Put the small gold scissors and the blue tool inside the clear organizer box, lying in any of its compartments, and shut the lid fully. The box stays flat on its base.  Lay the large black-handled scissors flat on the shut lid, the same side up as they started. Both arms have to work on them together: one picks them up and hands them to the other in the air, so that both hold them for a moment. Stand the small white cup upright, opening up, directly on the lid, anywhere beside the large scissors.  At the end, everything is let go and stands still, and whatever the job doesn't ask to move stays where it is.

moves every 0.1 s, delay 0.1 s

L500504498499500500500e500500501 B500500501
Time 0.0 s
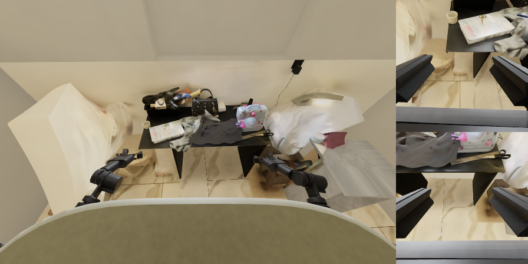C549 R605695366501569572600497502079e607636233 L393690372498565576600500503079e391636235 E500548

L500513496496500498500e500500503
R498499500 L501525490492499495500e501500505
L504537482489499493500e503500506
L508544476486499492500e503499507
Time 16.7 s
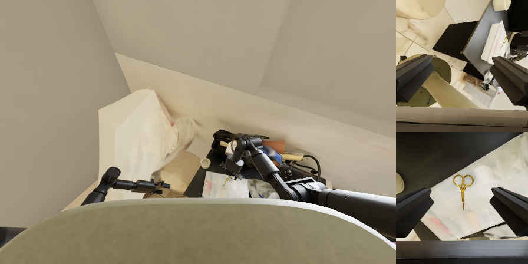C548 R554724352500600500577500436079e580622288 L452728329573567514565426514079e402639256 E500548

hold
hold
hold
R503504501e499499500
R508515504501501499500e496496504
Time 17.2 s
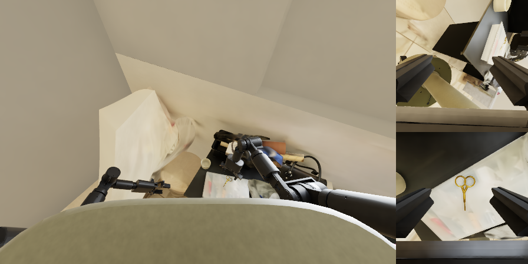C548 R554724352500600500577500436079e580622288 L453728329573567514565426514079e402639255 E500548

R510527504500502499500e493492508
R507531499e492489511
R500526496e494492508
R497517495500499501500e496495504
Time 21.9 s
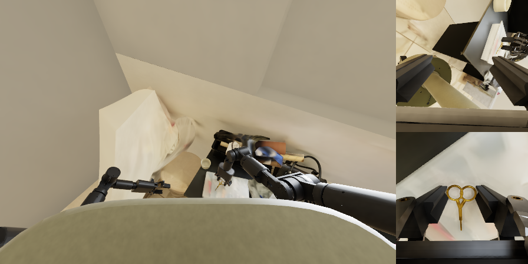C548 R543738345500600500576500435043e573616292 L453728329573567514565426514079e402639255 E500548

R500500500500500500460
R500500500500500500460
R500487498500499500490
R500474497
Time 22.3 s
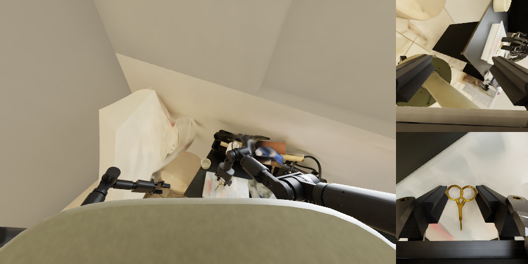C548 R543737345500600500576500435043e574618290 L453728329573567514565426514079e402639255 E500548

R500466485505494499490
R500459474510488499490
R500458466511486499490
R501461463510486498490
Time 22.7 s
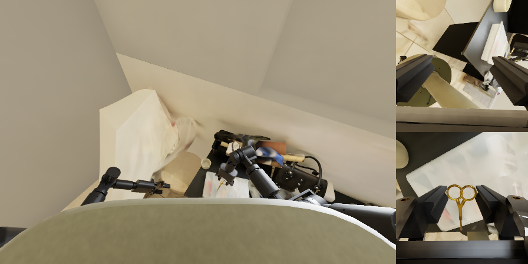C548 R543721339500599510583506445042e582631273 L453728329573567514565426514079e402639256 E500548

R500458468511486498490e532514467
R501458469511486498490e532509474
R502467475509488498490
R501476481507492499490
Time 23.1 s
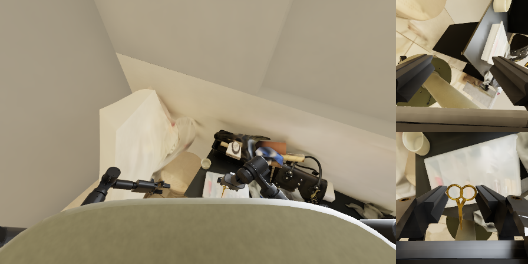C548 R542703326498596527593511465042e594637259 L453728329573567514565426514079e402639256 E500548

R501488491503496499490
R500497498
hold
hold
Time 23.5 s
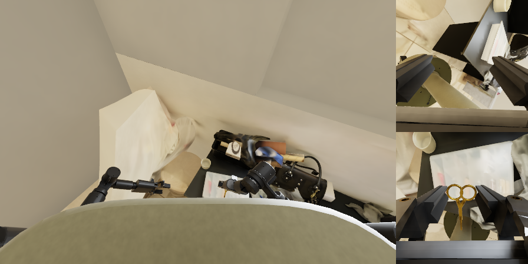C548 R543698322498595531595512470042e598638255 L453728329573567514565426514079e402639256 E500548

hold
B500496496
B500491492
B499487488
B498483486
B498482484
B498481484
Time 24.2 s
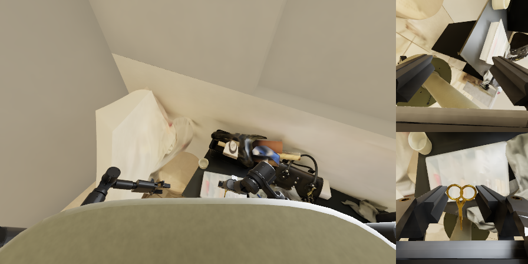C550 R540694315498595531594512468042e594634247 L450724324573567512566426513079e398635251 E500548

B498481484
B498481484
B497481483
B497481483
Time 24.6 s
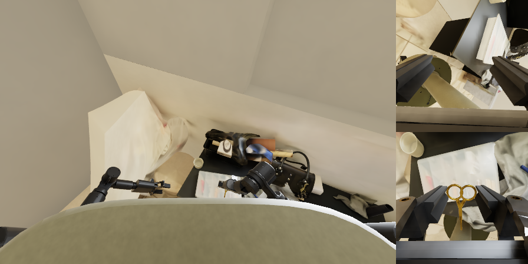C548 R540696316498595531595512470042e594636249 L449726324573567513566426514079e398636251 E500548

B497481483
B498481484
B498482484
B498482484
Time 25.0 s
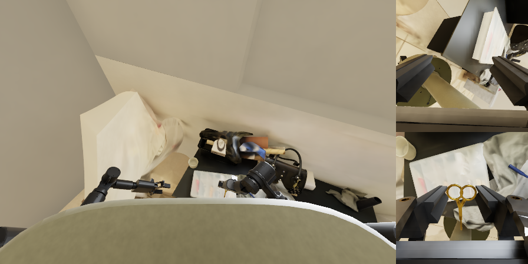C548 R542695318498595531595512470042e597635252 L452725326573567514565426514079e401636253 E500548

B498482484
B498481484
B498481484
B498481484
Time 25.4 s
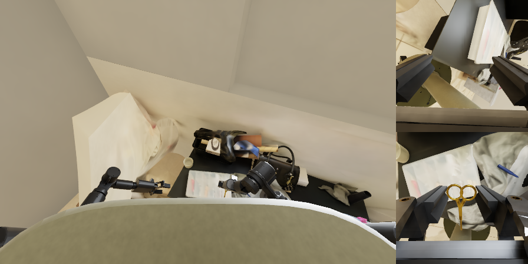C548 R538692317498595531595512470042e593632250 L448722325573567513566426514079e397632252 E500548

B498481484
B498482484
B498482483
B497482483
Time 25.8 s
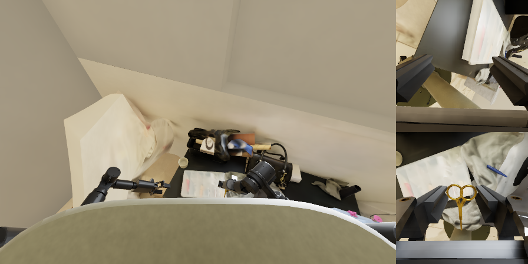C548 R541694319499595531594512468042e594634251 L451724328573567512566426512079e399634256 E500548

B497481484
B498481484
B498481484
B498481484
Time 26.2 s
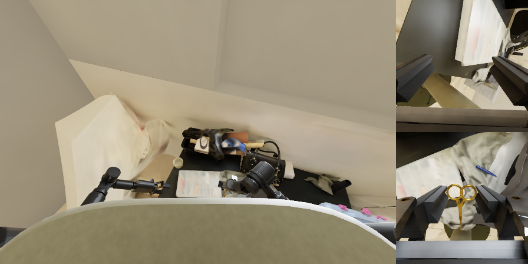C549 R541696316498595531594512469042e595636249 L451726324573567513566426513079e399637251 E500548

B498481483
B499486488
B499491493
hold
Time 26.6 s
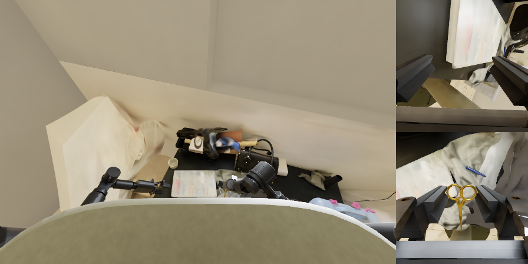C548 R541696318498595531595512470042e596636252 L451726326573567514565426514079e400636252 E500548

hold
hold
hold
L503505501500500500490
L505510502500500500490
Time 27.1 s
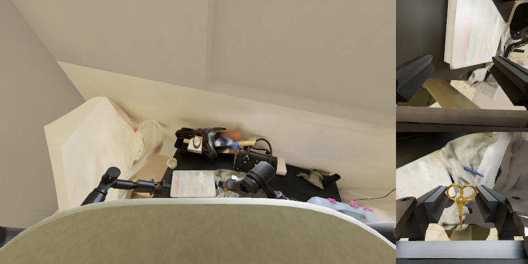C548 R541696318498595531595512470042e596636252 L451726326573567514566426514078e400636253 E500548

L504509502500500500493
L504507503500500500487
L504508503500500500488
L504508502500500500491
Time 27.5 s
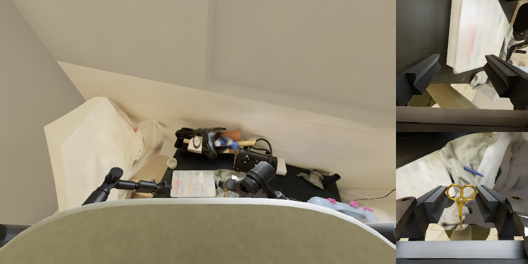C548 R541696318498595531595512470042e596636252 L452730327573567514566426514065e400635255 E500548

L504507502
L504506502
L503505502
L503505502
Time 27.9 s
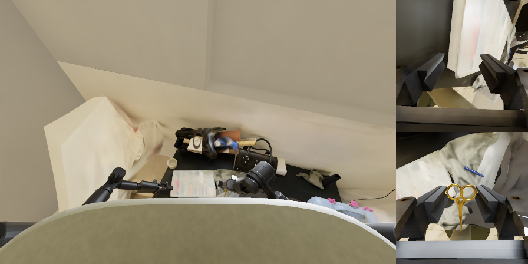C548 R541696318498595531595512470042e596636252 L453733328573567514566426514053e400634259 E500548

L502504501
L503502501
L504502501
L504502501e496499503
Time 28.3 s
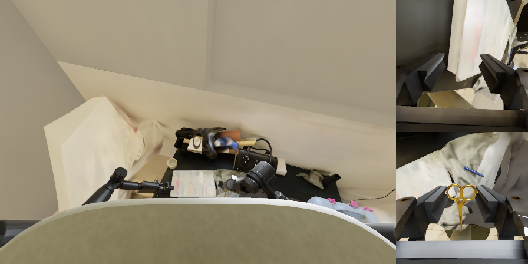C548 R541696318498595531595512470042e596636252 L455735328573567514566426514053e400634261 E500548

L504501501e496499502
L504501501
L503502501
L504502500
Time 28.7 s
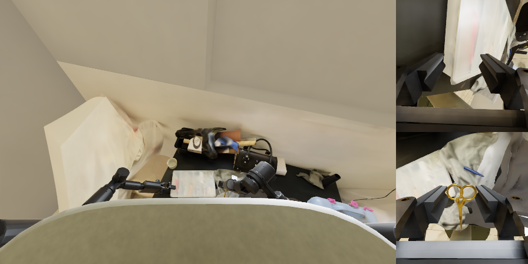C548 R541696318498595531595512470042e596636252 L457735329573566514565425514053e400634262 E500548

L504501501
L503501501500501500500
L504501501
L504501502
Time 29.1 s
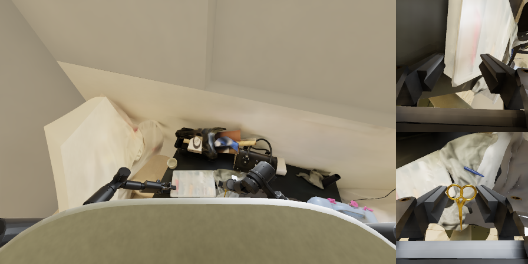C548 R541696318498595531595512470042e596636252 L458737329573567513566426514053e400633263 E500548

L503501501
hold
hold
hold
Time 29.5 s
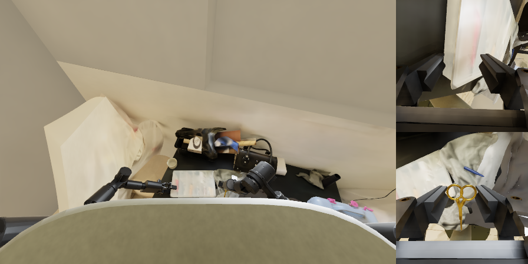C548 R541696318498595531595512470042e596636252 L459737329573567513566426514053e401633264 E500548

hold
L503489500
L506478500
L504472503498498500500
L501471502494496500500
L498472506490493499500
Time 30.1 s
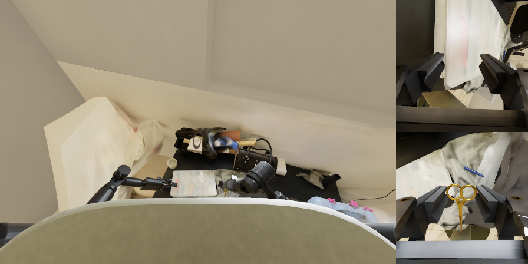C548 R541696318498595531595512470042e596636252 L460727331573567513565426518053e403635258 E500548

L498471511487490498500e497499504
L499473514487490498500e495497510
L498473518488490498500
L497475520487490498500
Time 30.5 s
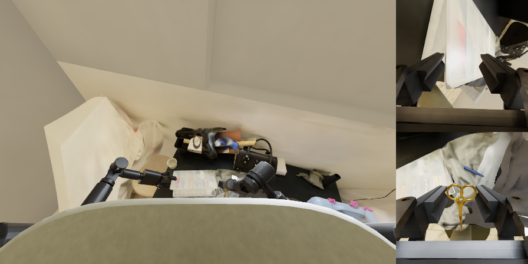C548 R541696318498595531595512470042e596636252 L460715335573568511558430541054e403634260 E500548

L498476522487490498500
L498478525488490498500
L498480526488490498500
L498486521491492499500
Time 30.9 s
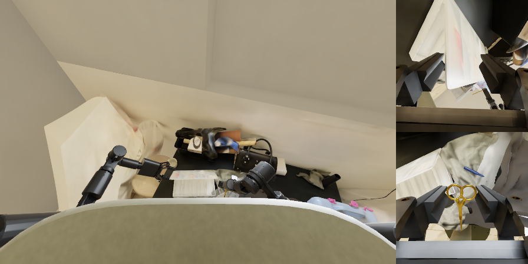C548 R541696318498595531595512470042e596636252 L459706345573567509548439563054e403631269 E500548

L499491516494495499500e492491516
L499493513494496499500e491492515
L499493512495496500500
L499494511496496500500
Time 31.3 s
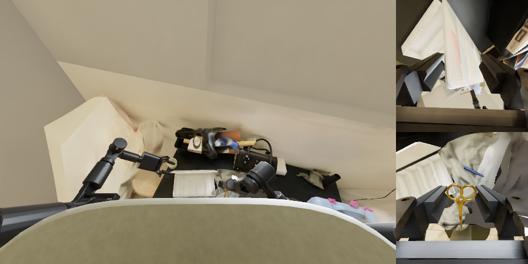C548 R541696318498595531595512470042e596636252 L459702351574567508541446573054e401627277 E500548

L499496510496497499500
L499497510496497499500
L499497510496497500500
L499497508497497500500
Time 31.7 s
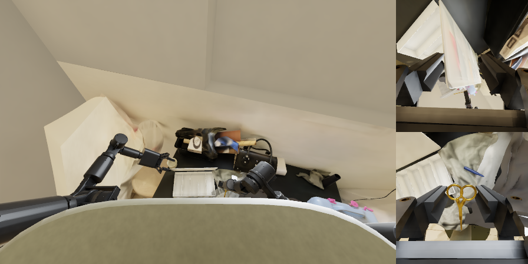C548 R541696318498595531595512470042e596636252 L458700355574567507538451578054e401623282 E500548

L499497508497497500500
L499498506497498500500
L500497506498498499500
L500498506498498499500
